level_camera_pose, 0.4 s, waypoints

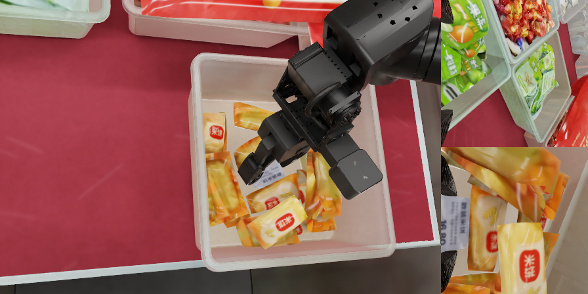R 318 688 123, 14 95 -27, -88 0 -47, 63. L -351 476 89, 38 57 73, 89 -1 -46, 92. Camera 699, 32 92 21, 95 -33 0
R580672281514595473412500453063 L412619272538557573589499454092

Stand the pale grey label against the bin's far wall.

R579666280513595473410499455056
